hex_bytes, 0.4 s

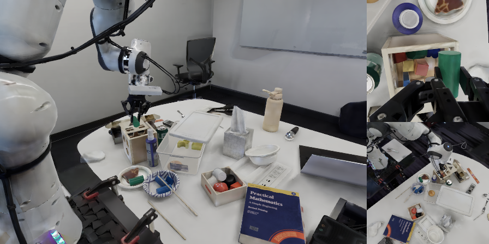R -228 429 913, -17 98 -9, -89 -19 -43, 29. Camera 649, -1 44 90, 100 2 0

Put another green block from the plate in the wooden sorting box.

8158058D17D48067E9FFF
